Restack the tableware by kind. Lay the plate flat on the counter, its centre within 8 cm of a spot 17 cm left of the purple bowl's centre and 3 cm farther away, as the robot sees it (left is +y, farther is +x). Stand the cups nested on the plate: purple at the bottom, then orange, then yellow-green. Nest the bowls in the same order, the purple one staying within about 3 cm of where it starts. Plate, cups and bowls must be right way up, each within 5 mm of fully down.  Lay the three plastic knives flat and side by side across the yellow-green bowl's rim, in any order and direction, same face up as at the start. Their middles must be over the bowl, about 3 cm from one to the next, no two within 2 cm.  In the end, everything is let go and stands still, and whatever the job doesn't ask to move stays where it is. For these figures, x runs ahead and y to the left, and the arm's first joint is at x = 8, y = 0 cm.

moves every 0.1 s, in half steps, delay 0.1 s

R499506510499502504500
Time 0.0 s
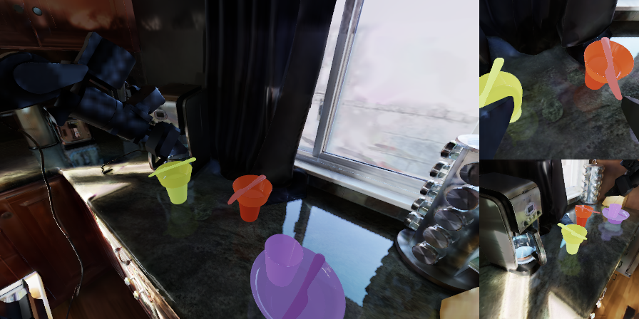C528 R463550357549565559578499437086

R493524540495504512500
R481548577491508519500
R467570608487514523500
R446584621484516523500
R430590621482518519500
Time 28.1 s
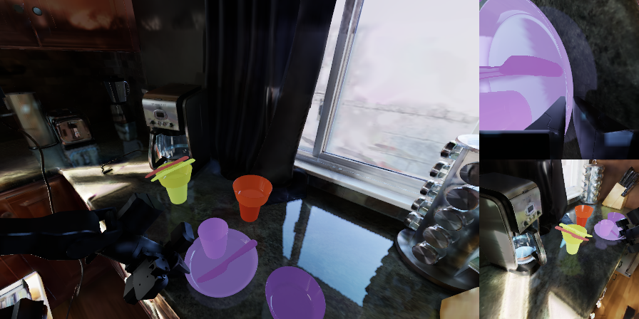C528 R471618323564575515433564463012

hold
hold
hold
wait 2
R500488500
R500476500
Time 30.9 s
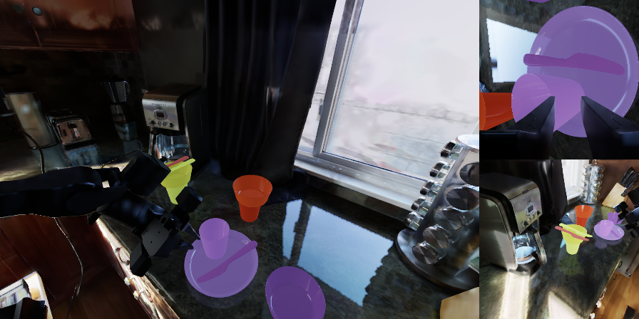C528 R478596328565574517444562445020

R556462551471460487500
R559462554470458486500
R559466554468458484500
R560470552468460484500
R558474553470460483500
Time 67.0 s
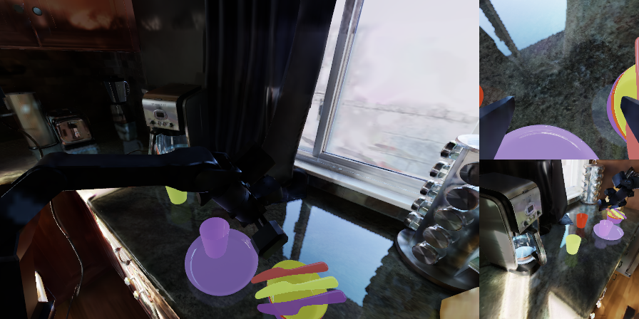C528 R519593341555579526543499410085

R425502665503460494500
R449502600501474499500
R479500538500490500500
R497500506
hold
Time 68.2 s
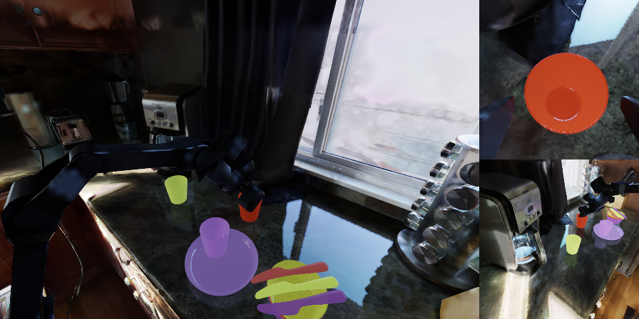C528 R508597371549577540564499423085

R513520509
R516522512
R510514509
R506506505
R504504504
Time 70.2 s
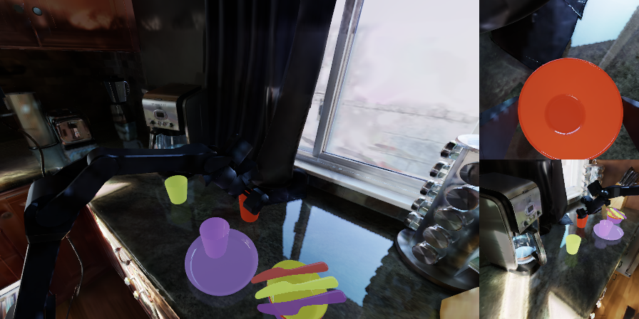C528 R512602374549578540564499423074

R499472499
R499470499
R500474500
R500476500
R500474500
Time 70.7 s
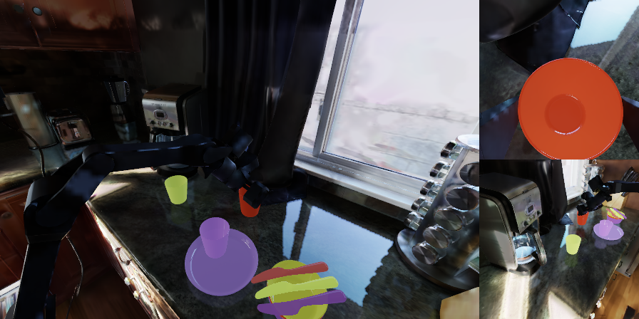C528 R512596373549578540564499423074

R500468500
R499476499
R499478499
R500474500
R500468500
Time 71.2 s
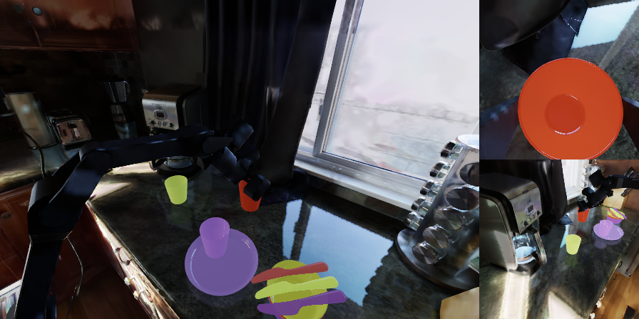C528 R512589373549578540564499423074

R500476500
R500492500
hold
hold
hold
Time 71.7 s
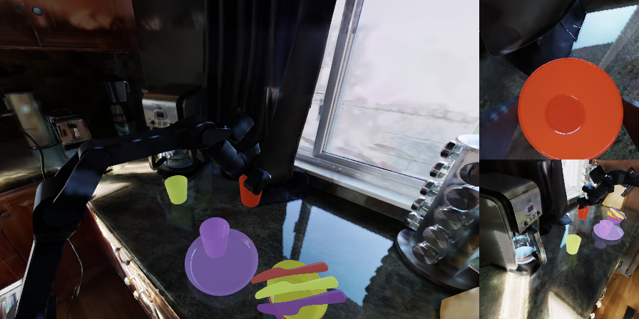C528 R512586374549578540564499423074

hold
R494496492
R482482473501502499500
R466470445501506499500
R451462423501508499500
R436464409501508499500
R426472406501508499500
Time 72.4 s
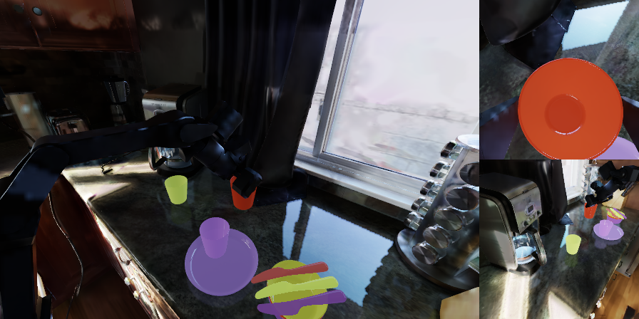C528 R504579362551577539561499421074

R424480409501508499500
R430492420500506500500
R443500437500506500500
R466504460
R485502484
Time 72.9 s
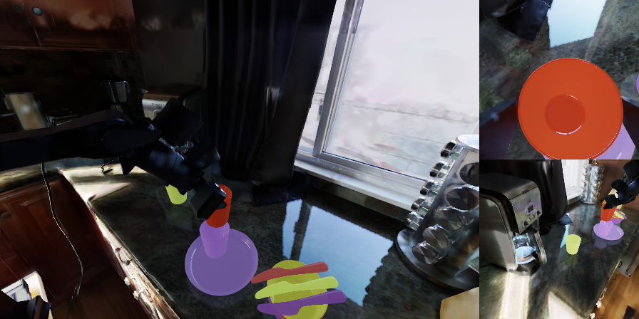C528 R487576342554576536557499418074

R497498497
hold
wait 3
R501512499503500500500
R501524499
R503530497
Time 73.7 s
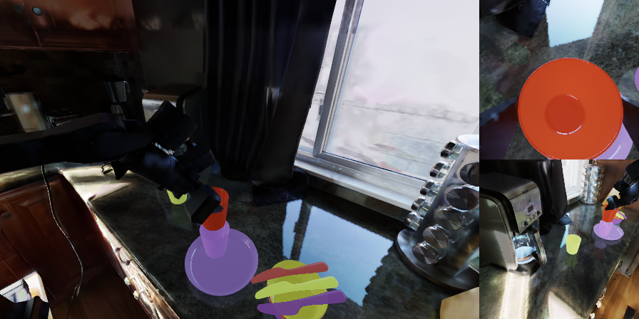C528 R487577341554576536556500417074

R500528500
R500530500
R500528500
R503530500
R501518499
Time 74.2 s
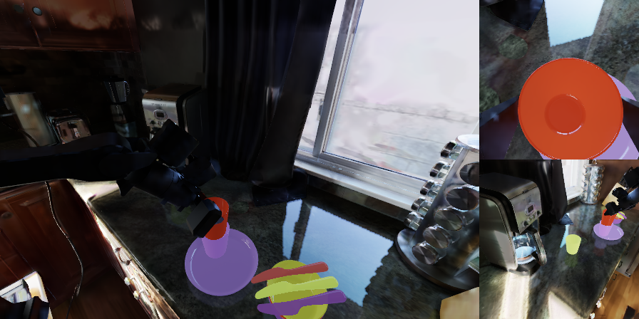C528 R487585341554576537556500417074

R500518500
R500522500
R501530501
R501530501
R501530499
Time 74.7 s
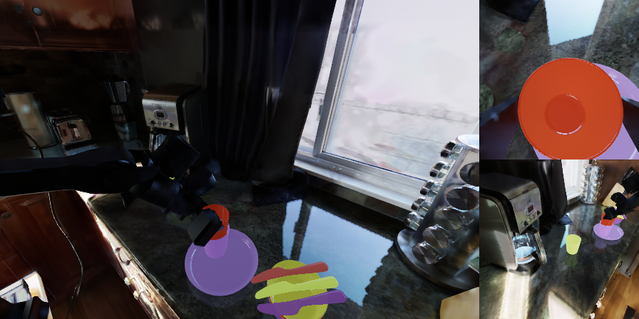C528 R487591341554576537556500417074

R501518499
R504512493
R509514487
R509518484
R505510491
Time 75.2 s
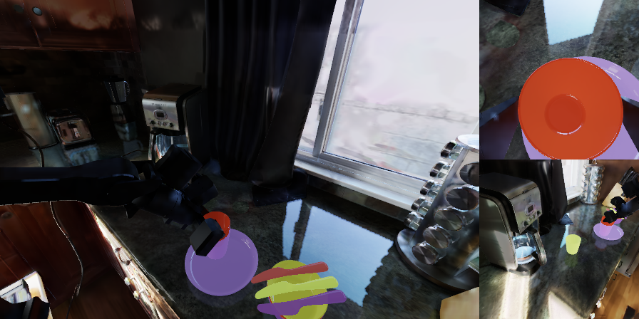C528 R488595339554576537556500417074

R501510499
R499504501
R500502500
R500502500501500499514
R500500500501500499513
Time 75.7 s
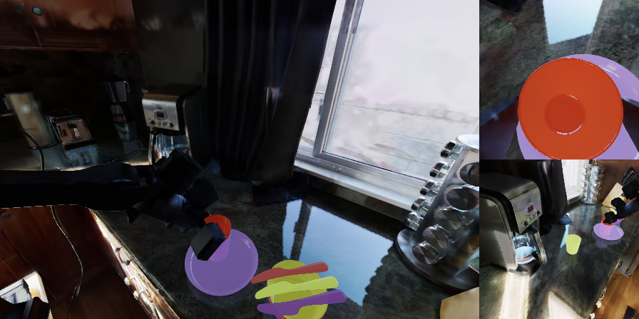C528 R488597338554576537556500417075

R500500500500500500509
hold
hold
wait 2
R500488500
R500476500
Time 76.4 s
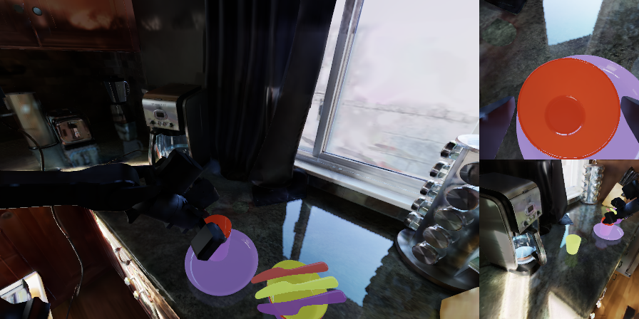C528 R488596338554575537556500417085

R499470499
R499478499
R500478500
R500474500
R500474500
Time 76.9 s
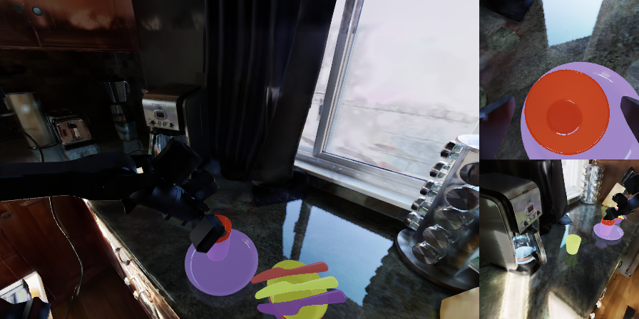C528 R488590338555575537556500417085

R500488500
hold
hold
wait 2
R494502513500496500500
R477504549500484500500
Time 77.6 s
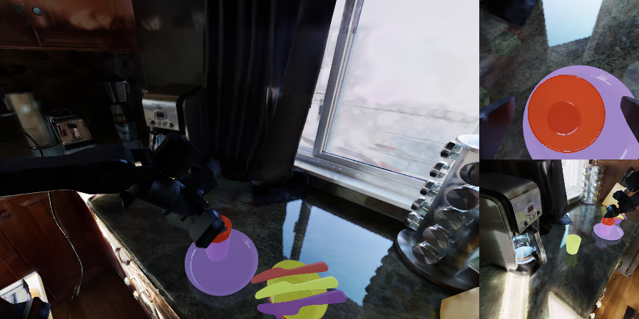C528 R488588339554575537556500417085

R452508594499470501500
R425512629499460501500
R400514647497454500500
R378516651497450500500
R363516638497450500500
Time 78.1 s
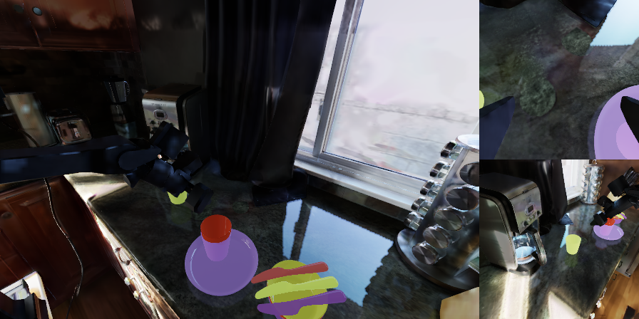C528 R471591366540576551579500439085

R366514614500456500500
R388512582500466500500
R428506546500478500500
R471502517500492500500
R496500504
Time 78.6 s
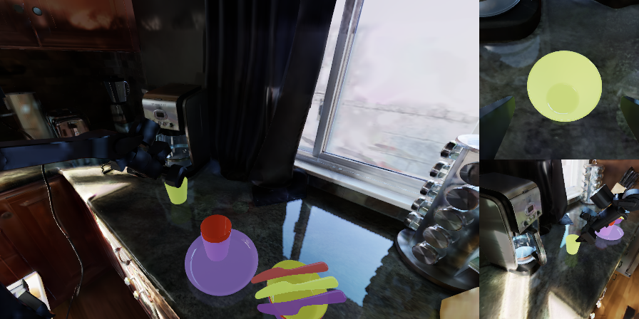C528 R445594387523577560594499465085

hold
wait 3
R503508508
R506516514
R508522515
R506514511
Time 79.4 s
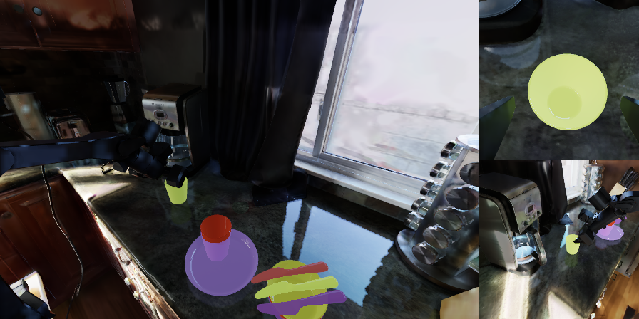C528 R445596389523577560594499465085

R505512510
R505514513
R506514514
R505514513
R505512510
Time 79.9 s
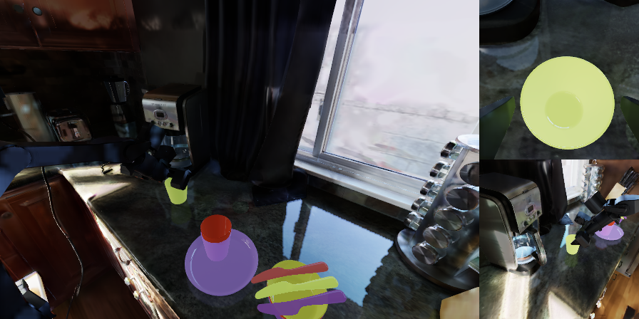C528 R447600392523577559594499465085

R503510506
R502508504
R500504503499500499495
R500502500499500499495
hold
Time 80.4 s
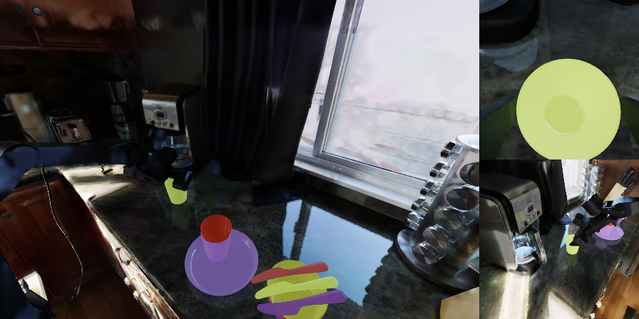C528 R447602394523577559594499465080

hold
hold
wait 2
R500500500500500500487
R500502500500500500487
R500500500500500500494
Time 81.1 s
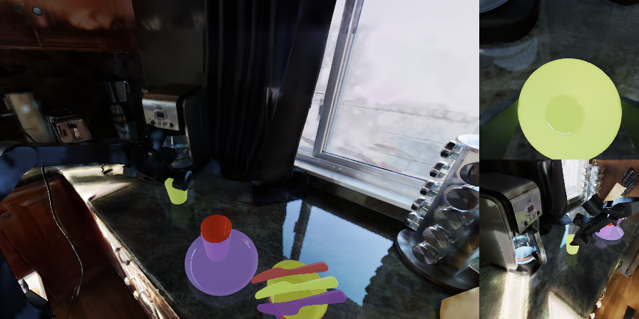C528 R447602394523577559594499465074

R501500501500500500494
R500500500500500500494
R500494500500500500504
R500492500
R500482500
R500474500
R500468500
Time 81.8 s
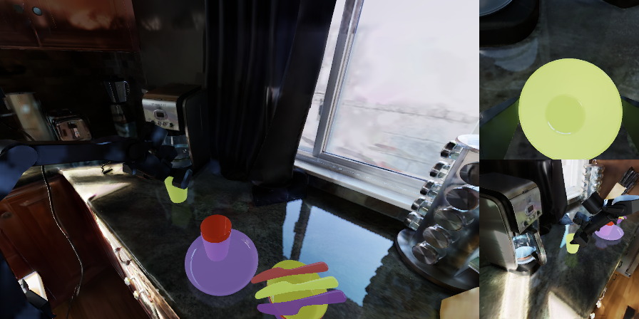C528 R447600394523577559593499465074

R500474500
R500486500
hold
hold
hold
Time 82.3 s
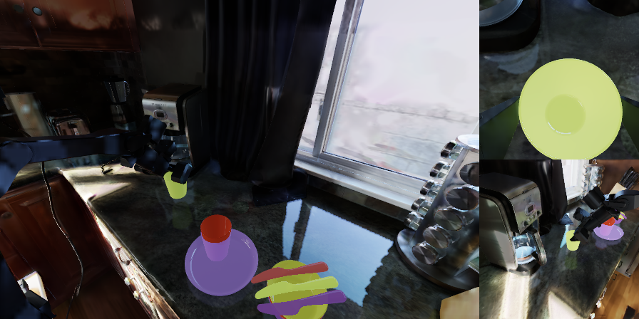C528 R447596394523577559593499465074

R514494491500504500500
R552474466500514500500
R599450430500530500500
R630428394503542500500
R637418362503550500500
R624414340501552501500
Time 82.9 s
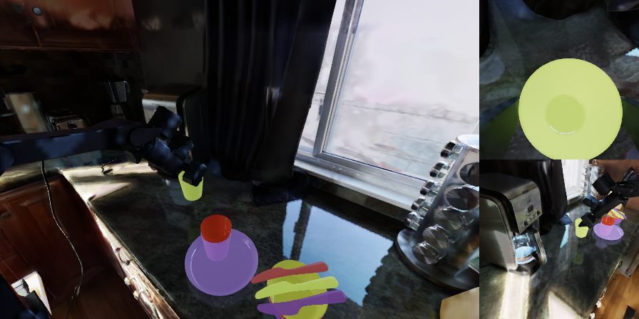C528 R468585378536577553583499444074

R598418330500550500500
R571428340500546500500
R544444369500536500500
R521466421500522500500
R506488470500508500500
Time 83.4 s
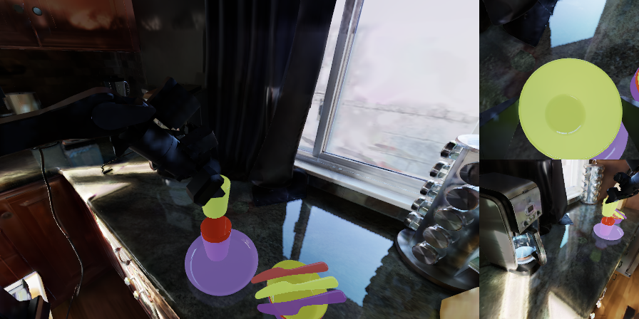C528 R488567341554577535556499417074

R500498494
hold
hold
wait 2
R500512500
R500524500
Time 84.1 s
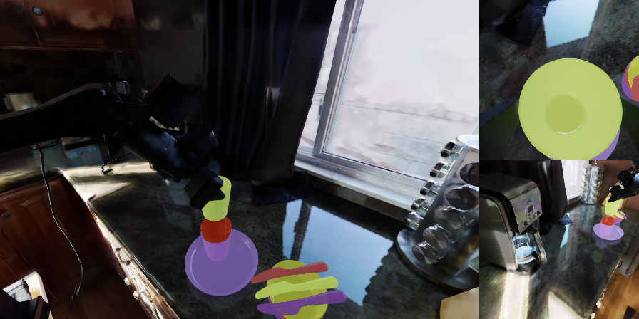C528 R488566339554577535554500416074

R501532499
R501528499
R501530499501500499500
R500530500
R501530501
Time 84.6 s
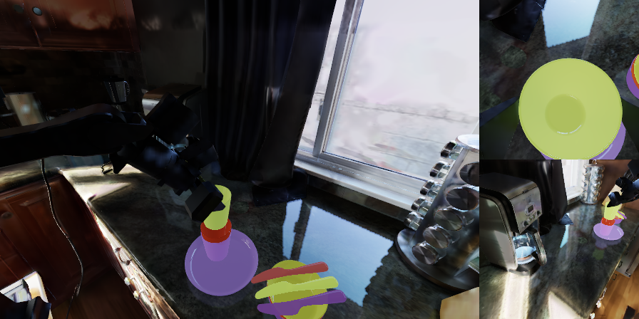C528 R488574339555576535554500416074

R501530501
R500530500
R500530500
R501528499
R503528500
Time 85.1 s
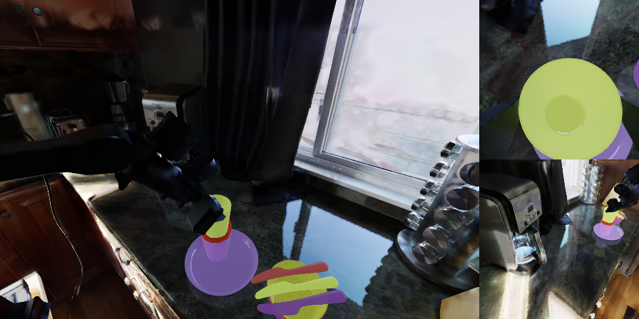C528 R488581339555576535554500416074

R500528500
R500526500
R500526500
R500524500
R500522500
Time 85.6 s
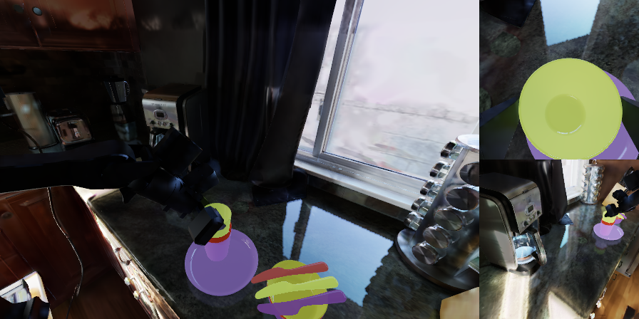C528 R488588339555576535554500416074

R500518500
R501514499
R500510500
R500510500
R500506500
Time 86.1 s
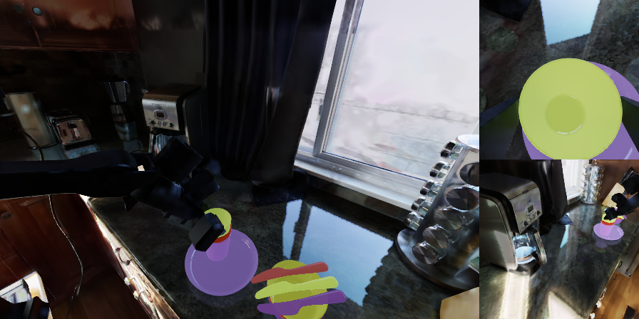C528 R488591339555576535554500416074

hold
R500500500500500500514
R501500499500500500513
R500500500500500500509
hold
